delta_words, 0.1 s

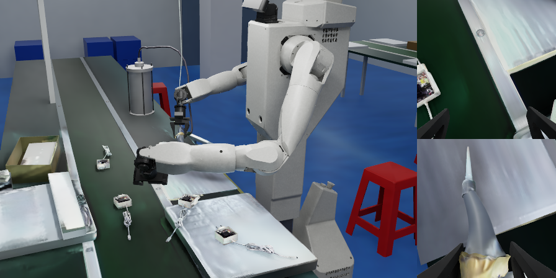R -148 785 2201, -1 87 -50, -100 -1 1, 50. L -216 773 1622, 5 76 65, 100 -1 -7, 83. Camera 893, 0 34 94, 100 0 0

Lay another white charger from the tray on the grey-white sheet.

R right 0 close 42 L right 66 up 8 near 40 cw 14 open 1
